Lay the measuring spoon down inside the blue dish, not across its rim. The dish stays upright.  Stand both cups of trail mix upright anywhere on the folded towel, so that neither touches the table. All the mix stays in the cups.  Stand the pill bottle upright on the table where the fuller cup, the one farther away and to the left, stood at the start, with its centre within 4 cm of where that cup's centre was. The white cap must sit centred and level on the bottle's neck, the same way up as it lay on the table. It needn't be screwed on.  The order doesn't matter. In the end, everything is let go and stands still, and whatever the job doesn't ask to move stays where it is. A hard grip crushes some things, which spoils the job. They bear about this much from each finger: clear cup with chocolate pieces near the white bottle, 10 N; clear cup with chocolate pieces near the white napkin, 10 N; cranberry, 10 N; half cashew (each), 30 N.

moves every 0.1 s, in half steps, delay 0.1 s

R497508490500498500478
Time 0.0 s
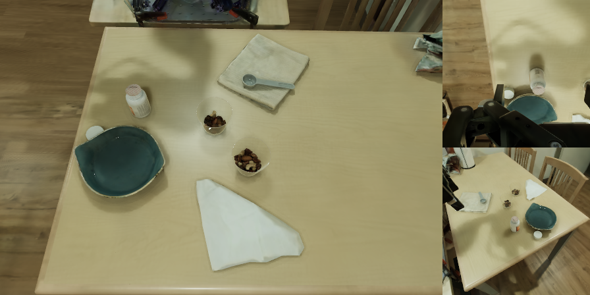C564 R444586404494597477600505495088e484507532

R493518481503494501478
R483542450504486500481
R476564422507478500491
R464586394512470500500
R454600376515466503500
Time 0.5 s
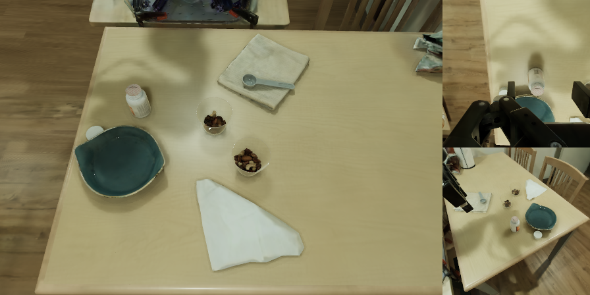C564 R443594397496597478600505503066e480502521

R447608364517464502500
R445614356518464503500
R443614353518464503500
R440614352516464504500
R439614350516462504500
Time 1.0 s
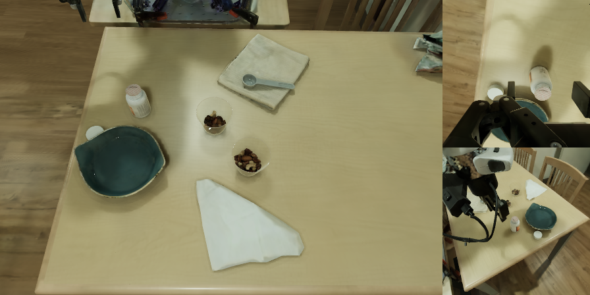C564 R436613376500599487597503525066e472495484

R439614350515462505500
R439614350515462505500
R439614350513462506500
R446610358514464504500
R451604367513466502500
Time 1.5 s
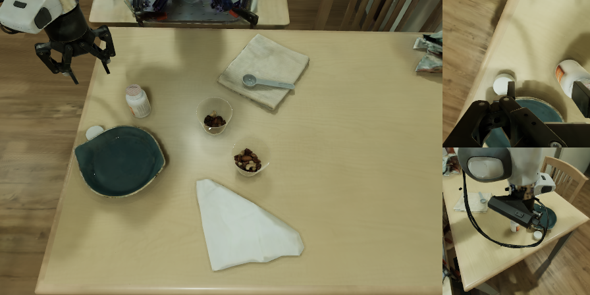C564 R428633353499600495589503546066e473504448

R461580396512472500500
R469556419510480497500
R481528446505488497500
R490506467501492495500
R496494481501496495500
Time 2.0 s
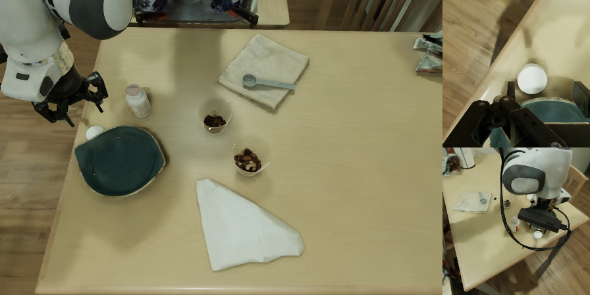C564 R422645340497600500582502556066e471516430

R500490488501496495500
R502490492501498495500
R500494493
R501496495
hold
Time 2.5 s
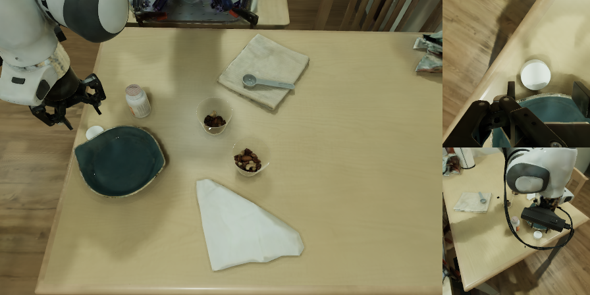C564 R422644339499600501582500557066e471517429

hold
hold
hold
hold
hold
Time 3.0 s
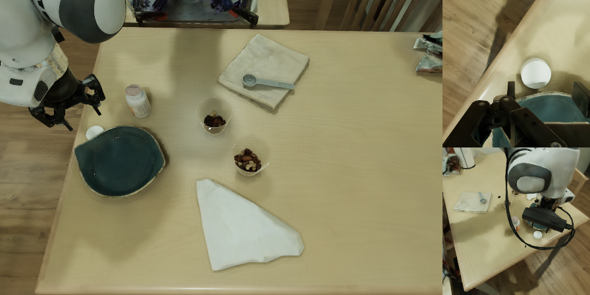C564 R423644339500600501582500558066e470518428

hold
R500510500
R500524500
R501552497
R501578495
R498580489
R494576485
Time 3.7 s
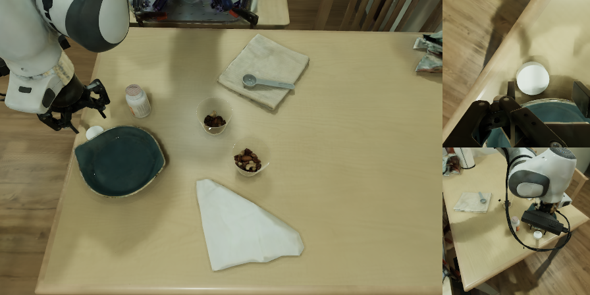C564 R424652340501600503582497557066e469521426

R491556484495498503500
R491536484493498504500
R492518486493500504500
R493506488493500504500
R494500490495500503500
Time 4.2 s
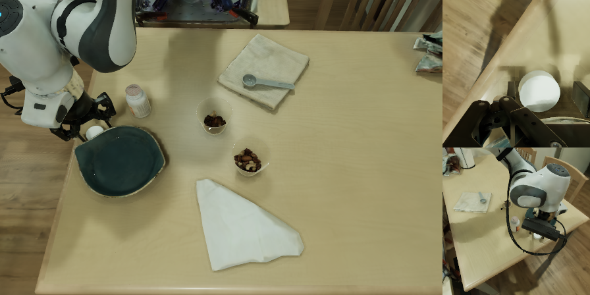C564 R424660339501600503582497558066e469525422

R494500490495500503500
R493500492
R493502492
R494502494
R498502497
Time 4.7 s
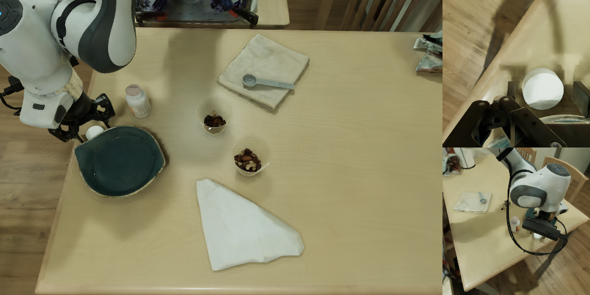C564 R423660338500600501582499558066e468525422

hold
hold
hold
R500500504
R500500504
R500500504
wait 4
R501496502500500500460
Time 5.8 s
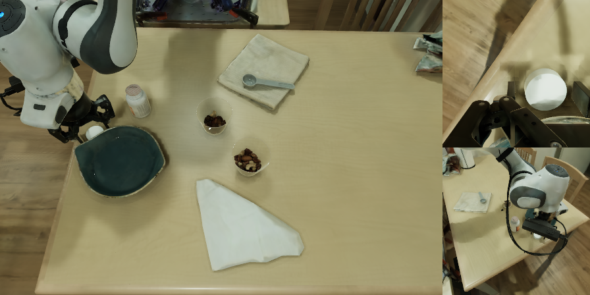C564 R423660338500600501582500558066e468526422

R501496502500500500460
R501496502500500500460
R501496502500500500460
R501496502500500500460
R501498502500500500460
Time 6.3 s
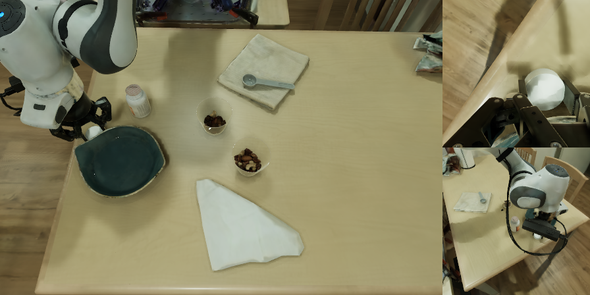C564 R423660337500600501582500558044e468525422

R501498502500500500460
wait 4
R498484504
R494468506
R489426518
R486390529
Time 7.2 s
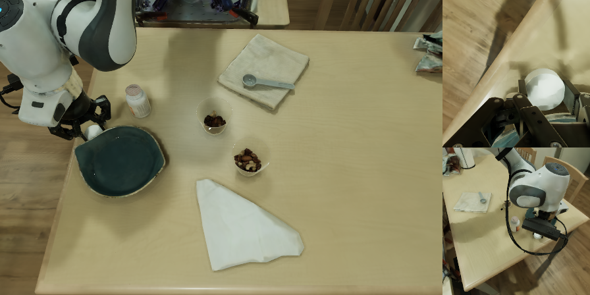C564 R423657337500600499582501557044e469522425

R516364548
R548354567506498499490
R588386581507498500490
R615422591507502500490
R627466596507502500490
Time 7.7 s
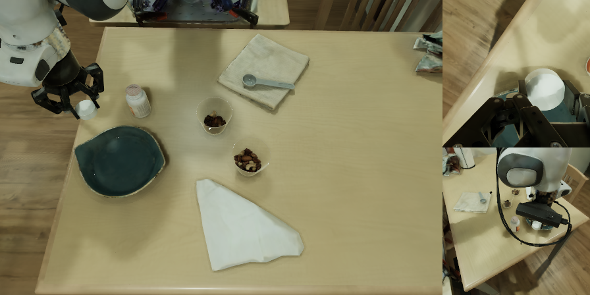C564 R430635344501600497581501559044e472510437

R625492597508504502490
R592504576505504504490
R565504557503504505490
R531500533500504504490
R507496517500504504490
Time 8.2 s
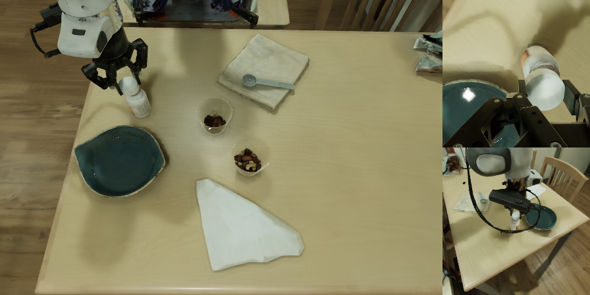C564 R450635357502600501581498559044e477502449

R494494506499504505490
R490494499500504507490
R489494497501504506490
R491496496501504506490
R493496495
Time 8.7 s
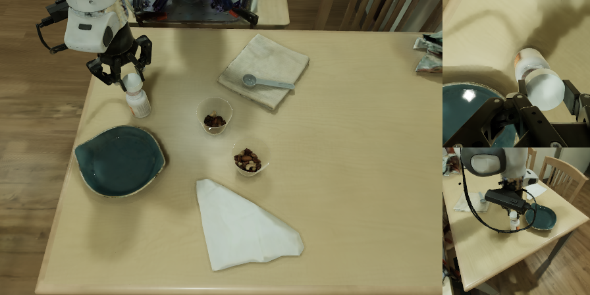C564 R450635358501600500581499558044e477501451

R495496496
R497498495
R497498495
R500500496
R500500496
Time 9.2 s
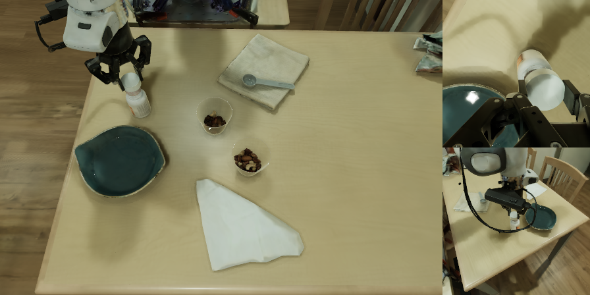C564 R449634358500600500582500557044e477501451

hold
hold
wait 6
R498510501
R497516499
R499520498
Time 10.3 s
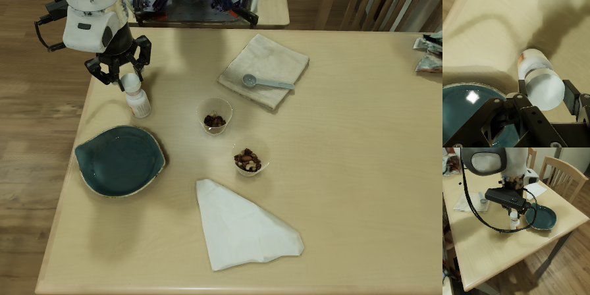C564 R449635358500600501582500557044e477501450

R500524496
R499518494
R500512493
R501506490
R502502492
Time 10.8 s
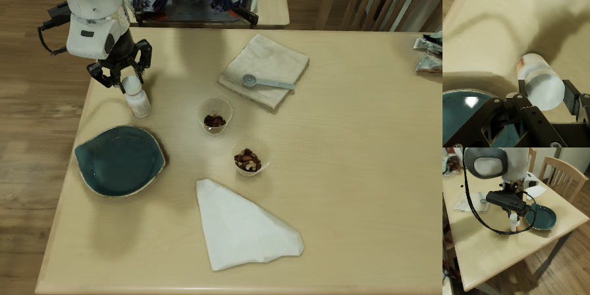C564 R449638359499600502582499557044e477502448

R502502492
R502502492
R503502494
R502502496
R503502498
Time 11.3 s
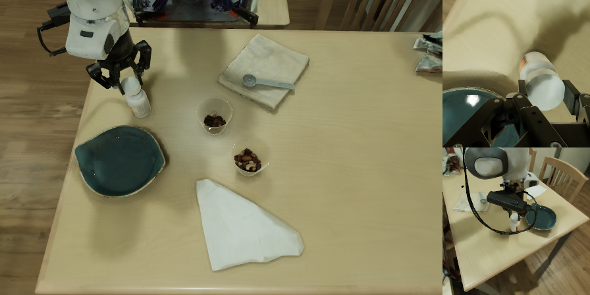C564 R449637358499600501582500557044e477502448

R504502500
hold
hold
hold
hold
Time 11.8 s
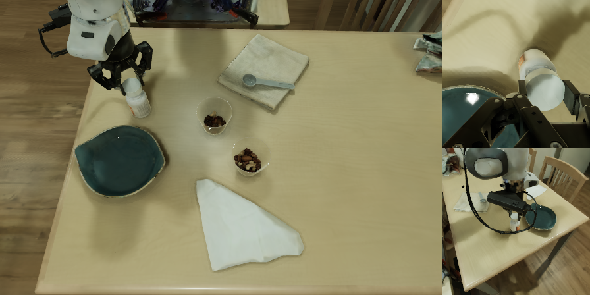C564 R449638357500600501582500557044e477502448

hold
hold
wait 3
R501504502
R499506503
R499510503
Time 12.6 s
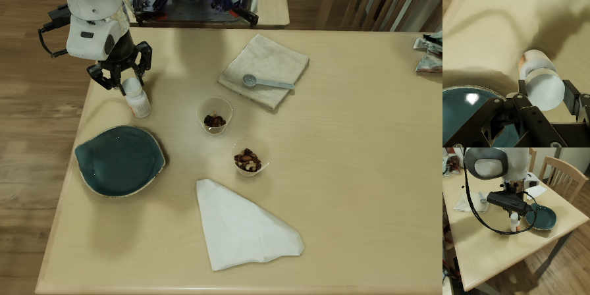C564 R449638357500600501582500558044e477502448

R498512501
R498518501
R500522500
R500518500
R500512500
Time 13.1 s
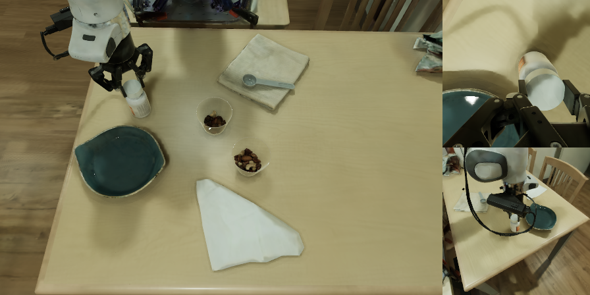C564 R449641358500600501582500557044e477503447

R499506498
hold
hold
hold
R499500498500500500518
R499500498500500500518
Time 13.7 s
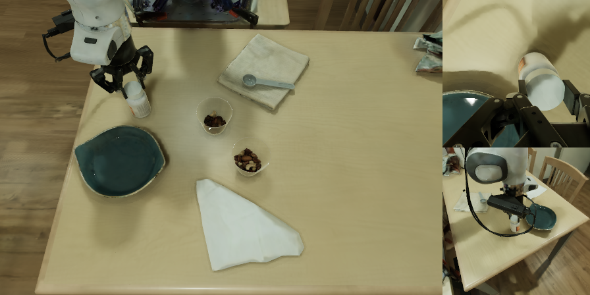C564 R449641358500600501582500558044e477503446

R499500498500500500518
R499500498500500500512
hold
hold
hold
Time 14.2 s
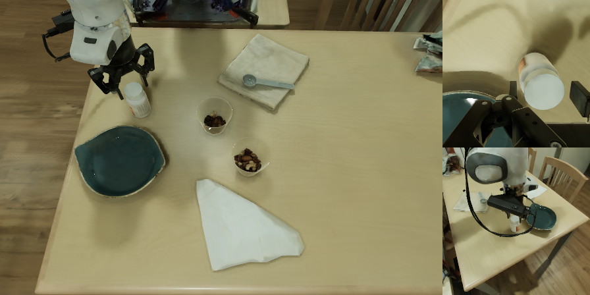C564 R449641357500600500582500558062e477503447

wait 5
R500486500
R500472500
R531454510500490500486
R563440521502482499486
R610450538503468501489
R643464556504458500500
R661482571505452501500
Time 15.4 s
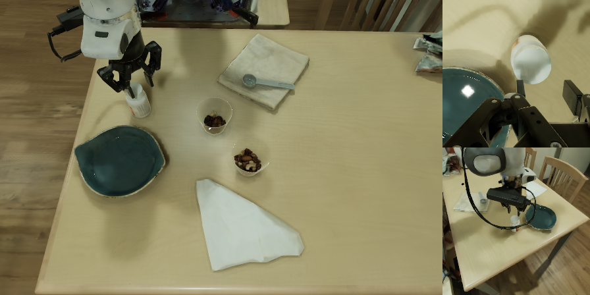C564 R461636356500600498574501567048e479501450

R664492576504450502500
R657496576502450503500
R651496570500450504500
R646498566499450503500
R646498561498448504500
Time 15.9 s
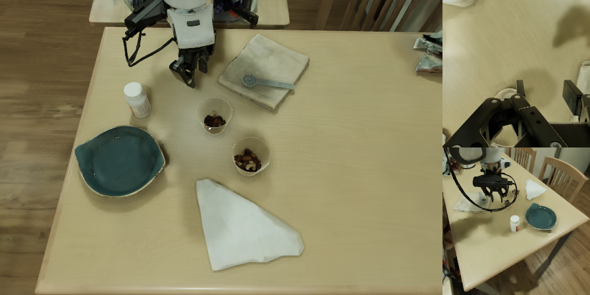C564 R494637366501600501550498586048e485499456

R645498559498448504500
R644500558498448504500
R635500554498452504500
R626500550498454504500
R591500538496464505500
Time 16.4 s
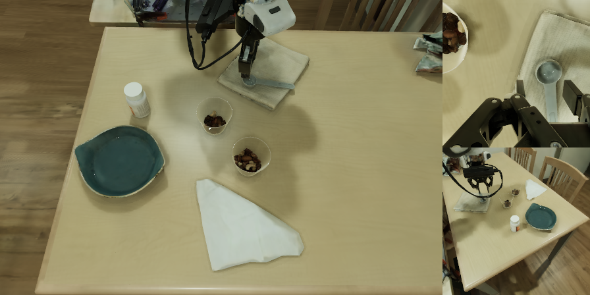C564 R527638375502600501519498598048e490498459

R561502525496472505500
R525502511497484506500
R502502503499490505500
R493502500499494505500
R492502498498496504500
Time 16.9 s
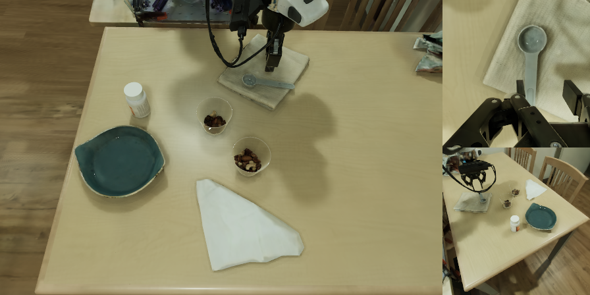C564 R533638378501600501511499599048e492498459

R492500498
R490500499
R491500501
R493500500
R497500502
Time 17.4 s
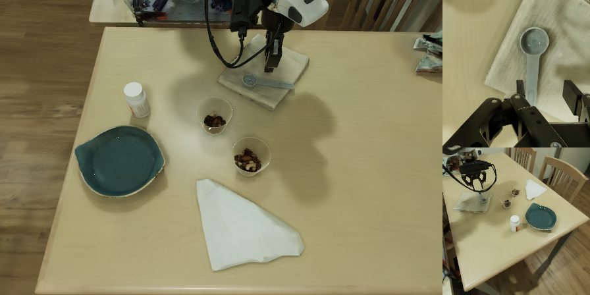C564 R532638377500600500509500600048e492498459

hold
hold
hold
hold
hold
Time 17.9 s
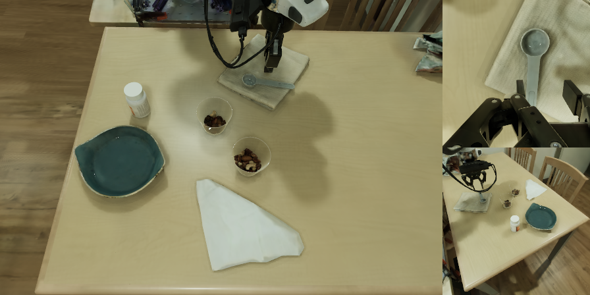C564 R532638377500600500509500600048e492498459

hold
hold
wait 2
R499512498
R500526496
R500558493
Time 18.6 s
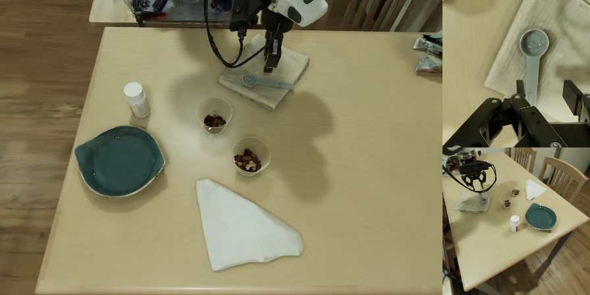C564 R532639378500600499510501600048e493499458

R501590490
R501598490
R502594492
R504570491
R505548488
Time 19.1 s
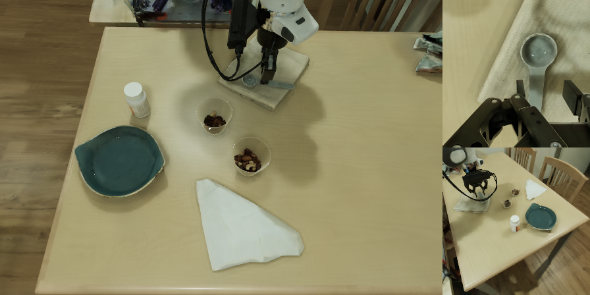C564 R531653378500600499509501600048e496503451

R505526485
R505512485
R505506485
R504506486
R505506488501500502460
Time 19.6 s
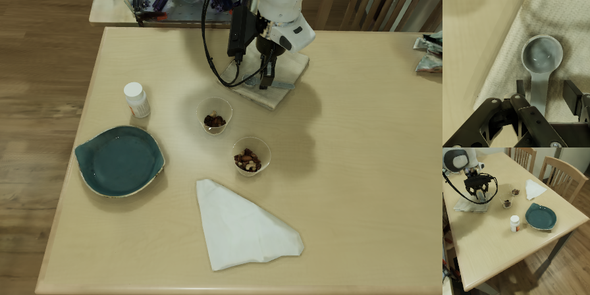C564 R532656378500600499509501600048e498505447

R503506489503500501460
R502506492503500501460
R501506495503500501465
R499504498503500501474
R498502501503500501478
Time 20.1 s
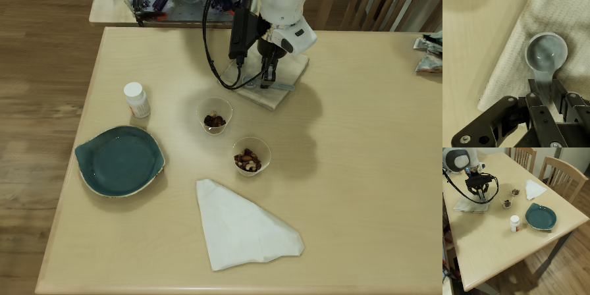C564 R533656376500600499509501600022e498505446

R498502504503500501478
R498502504503500501478
R498502504
R498502504
R498502504
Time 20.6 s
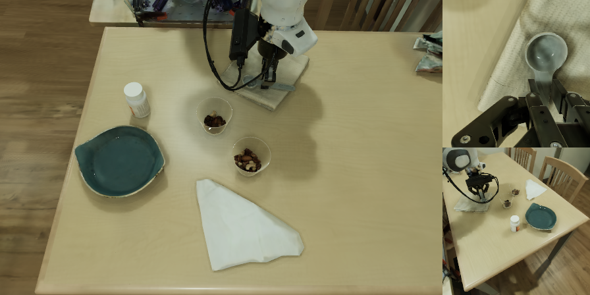C564 R533656376499600500509500600022e498506446

R498502504
R498492504
R498480504
R499456503
R500432504
R502424503
R505422504
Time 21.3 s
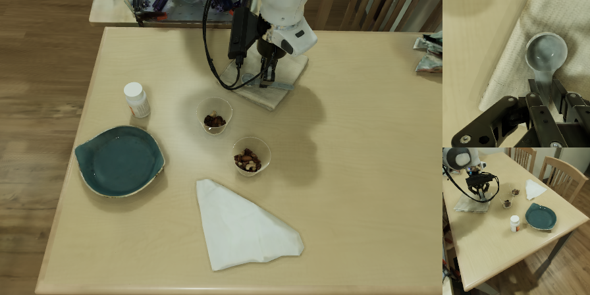C564 R531653376498600502510499599022e497505448

R506440506
R504458507
R505472509
R503480510
R503480510
